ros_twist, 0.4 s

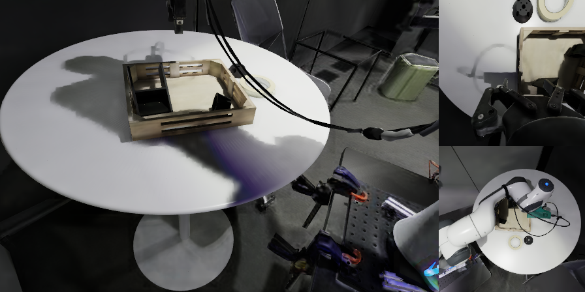R 755 -147 149, 0 0 -100, -73 68 0, 84. Camera 328 431 384, 29 -67 -69, -88 -47 9

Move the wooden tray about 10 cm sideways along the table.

twist: {linear: {x: 0.001, y: 0.001, z: -0.001}, angular: {x: 0.00, y: -0.01, z: 0.00}}
gripper: {position: 0.084}
